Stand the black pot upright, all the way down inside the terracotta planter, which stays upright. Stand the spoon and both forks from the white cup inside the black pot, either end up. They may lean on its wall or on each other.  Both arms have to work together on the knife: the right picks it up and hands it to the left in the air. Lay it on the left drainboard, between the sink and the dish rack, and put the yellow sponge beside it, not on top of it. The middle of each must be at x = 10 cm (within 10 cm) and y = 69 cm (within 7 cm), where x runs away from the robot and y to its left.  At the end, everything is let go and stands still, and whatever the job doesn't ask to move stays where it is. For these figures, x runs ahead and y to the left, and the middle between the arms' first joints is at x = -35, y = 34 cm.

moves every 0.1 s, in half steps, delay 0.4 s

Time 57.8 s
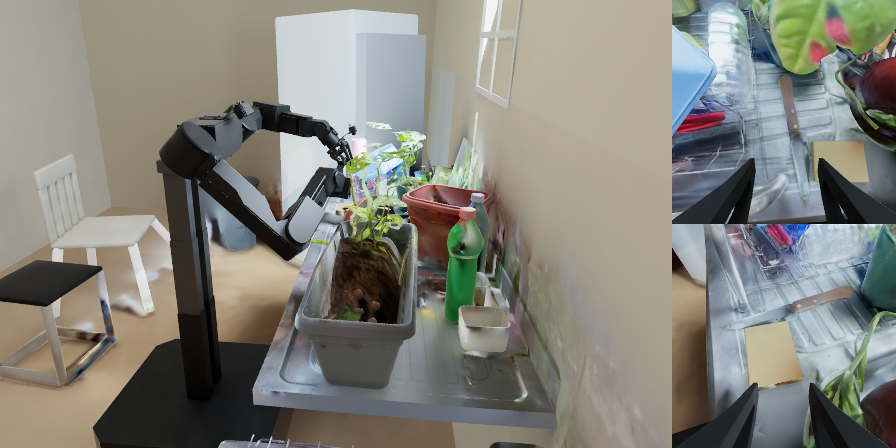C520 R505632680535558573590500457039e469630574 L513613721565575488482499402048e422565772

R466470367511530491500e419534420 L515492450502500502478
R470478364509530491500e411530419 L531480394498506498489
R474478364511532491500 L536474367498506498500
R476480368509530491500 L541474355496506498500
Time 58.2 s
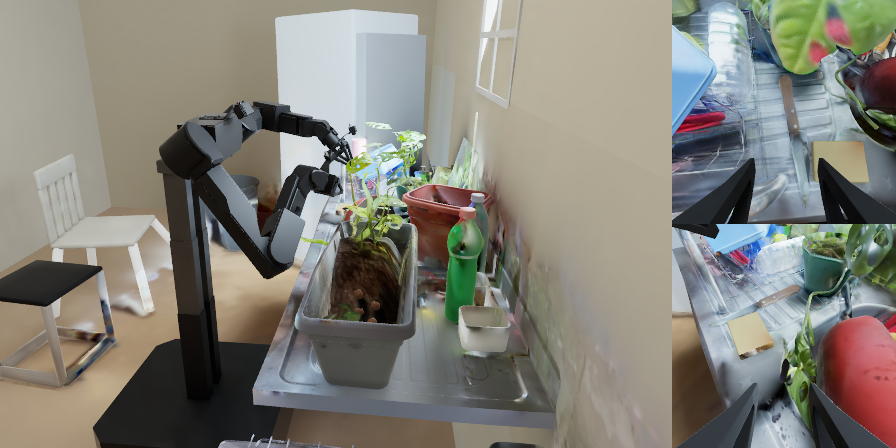C520 R499622657557548567576499435039e457638560 L513614722564576490483501401043e424567772

R477480372507528491500 L539480357498506500500
R478482390505524493500 L546488366500502504500
R482482407503522494500e429498451 L555494376501500506500
R485484435503516494500e445502472 L573512390503496508500e622476399
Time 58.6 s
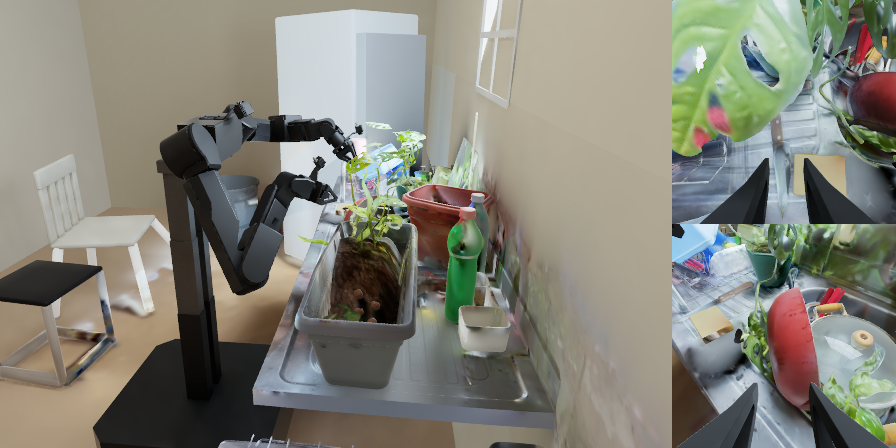C520 R496620631573543554559500420039e441643545 L519610707564577494486503401026e441580767

R487488453506510495500 L583524405503494508500e604470399
R491488473 L593540426503492512500
R495490486 L598554437501488514500
R494490499 L601568449502486516500
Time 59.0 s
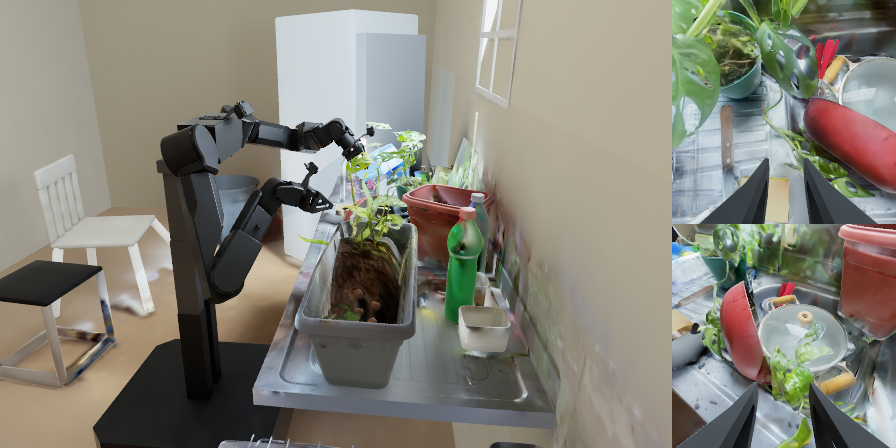C520 R493619610582539541545501410039e428643533 L528608681562578493486503401026e469586750

R494490501 L604572455500486516500e551508410
R494490501 L599576469498486518500e542508419
R494490501 L601570483501486514500
R496492498e495508507 L592564492497488508500
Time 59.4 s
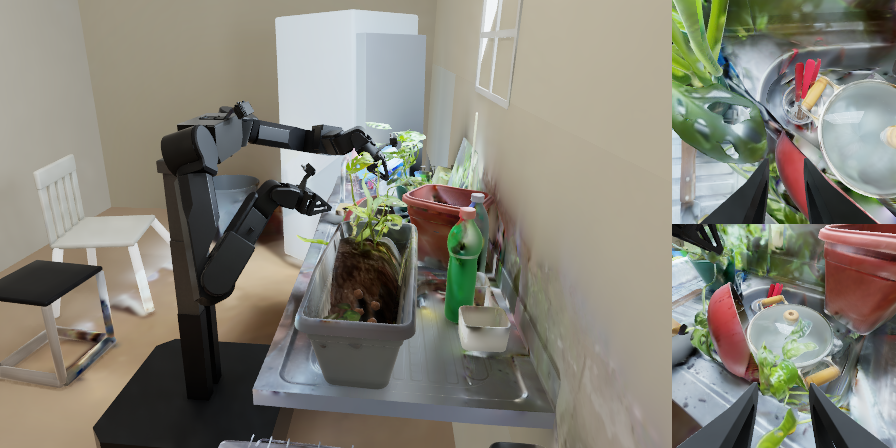C520 R493619606584537538541501409039e423642530 L545615666557582496490503401026e485585731

R498496498e493508509 L578576498493492511500
L555584506495494511500
L540590514497492508500
R498498504 L523574508499496508500
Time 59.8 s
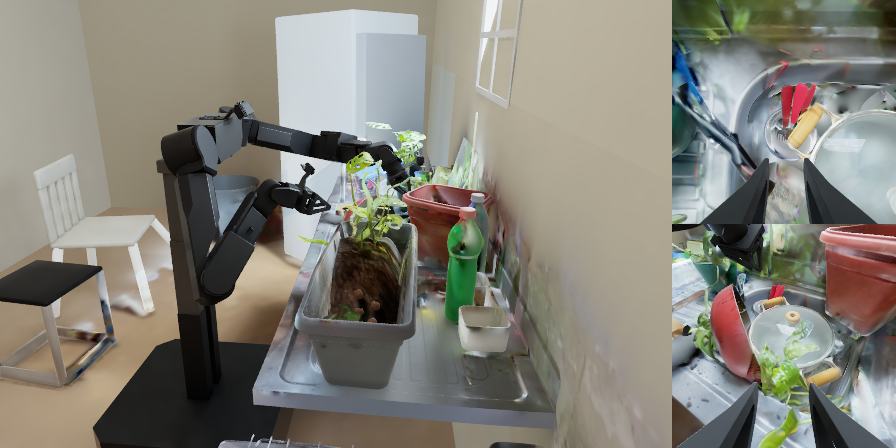C520 R492618606584537539542501409039e423643530 L564627658550586498494501400026e492588716

R498498504 L514556501499496506500
L506532497
L495524494
L493518495
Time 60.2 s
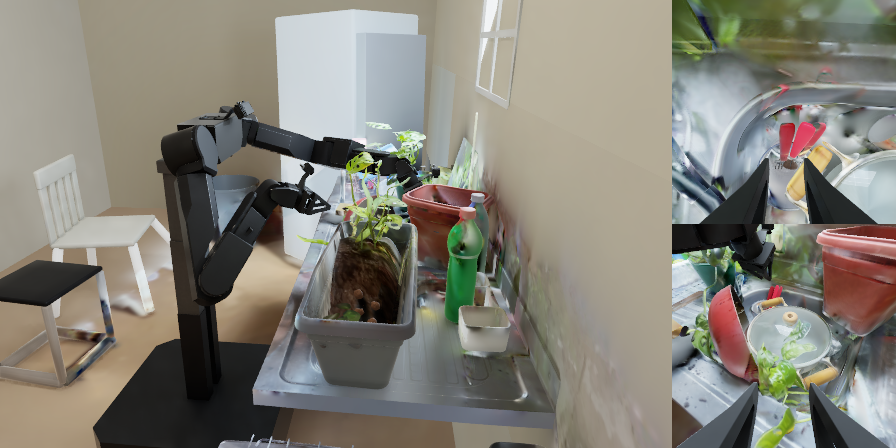C520 R492618605585537539541501409039e422643530 L575639658548587497495499400026e494592708

L493518495
L493518495
L493518493
L493514495
